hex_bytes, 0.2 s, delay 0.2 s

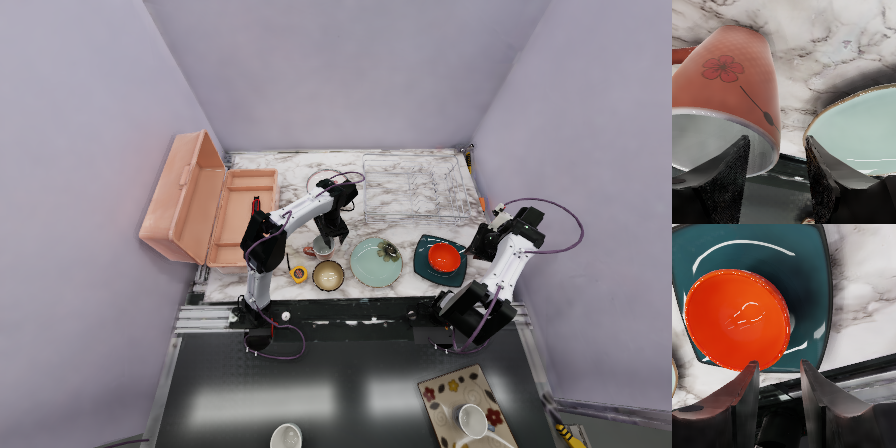R 444 804 345, -2 91 42, 91 20 -37, 28. L -10 853 408, -3 100 -3, 92 4 39, 41. Camera 950, 0 87 49, 100 0 0

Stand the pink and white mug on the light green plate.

800800800800800800AF38068007FB800800800890
